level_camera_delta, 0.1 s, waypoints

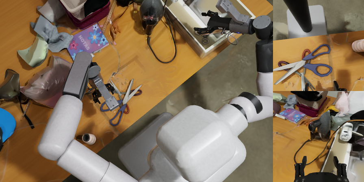R 279 978 565, -71 57 41, 48 -3 88, 70. L -140 1124 268, 14 97 -21, -83 0 -56, 65. Camera 1241, 0 97 25, 100 0 0

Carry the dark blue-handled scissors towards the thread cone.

L517506506503519501499
